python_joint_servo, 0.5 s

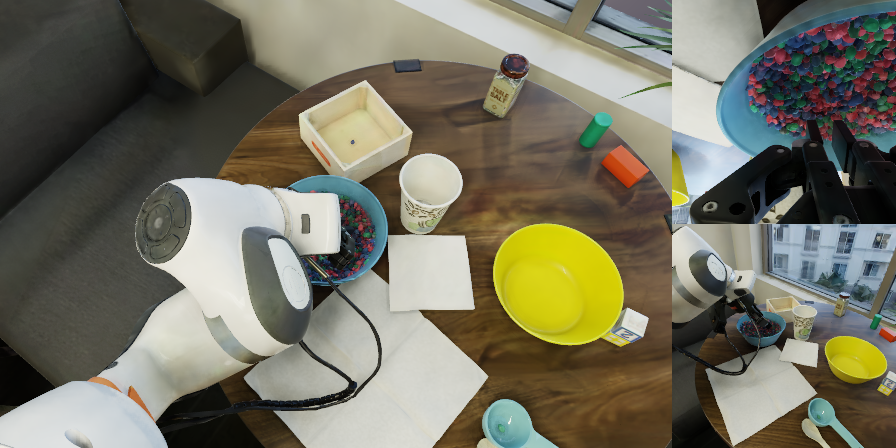R joints -39 3 53 -130 -56 159 70, 620 151 68, 59 -10 -80, 17 99 0, 16. Camera 353 -57 742, 35 29 -89, 65 -76 1
arm.servo_j([-0.677, 0.058, 0.923, -2.268, -0.975, 2.783, 1.226])
arm.gripper.move(0.016)

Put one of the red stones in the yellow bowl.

arm.servo_j([-0.663, 0.111, 0.921, -2.237, -1.020, 2.754, 1.259])
